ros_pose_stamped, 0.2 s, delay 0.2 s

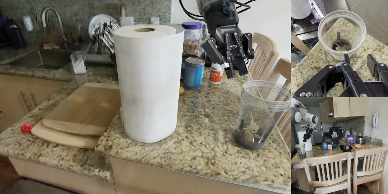R 459 166 179, -59 15 -79, 26 96 -1, 35. Camera 258 589 369, 69 -50 -53, -60 -80 -3
pose: {position: {x: 0.4591, y: 0.1664, z: 0.1794}, orientation: {x: -0.127, y: -0.938, z: -0.037, w: 0.321}}
gripper: {position: 0.0348}

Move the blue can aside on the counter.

pose: {position: {x: 0.5898, y: 0.0951, z: 0.1560}, orientation: {x: -0.012, y: -0.989, z: -0.002, w: 0.149}}
gripper: {position: 0.0887}
